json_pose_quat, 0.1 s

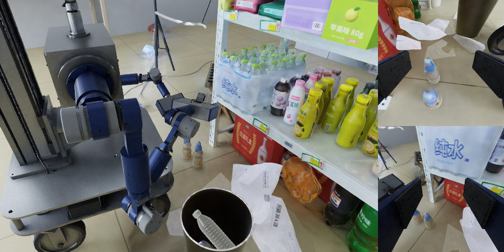R 423 -49 481, 71 62 -33, 65 -76 0, 55. L 401 168 253, 19 -84 -50, -97 -23 1, 86. Camera 6 -865 998, 31 76 -56, 93 -38 0
{"right": {"position": [0.423, -0.049, 0.481], "rotation": [0.202, -0.766, -0.284, -0.540], "gripper": 0.055}, "left": {"position": [0.401, 0.168, 0.253], "rotation": [0.313, 0.679, -0.538, 0.390], "gripper": 0.086}}

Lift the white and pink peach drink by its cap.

{"right": {"gripper": 0.054}, "left": {"position": [0.405, 0.145, 0.303], "rotation": [0.329, 0.651, -0.571, 0.377]}}
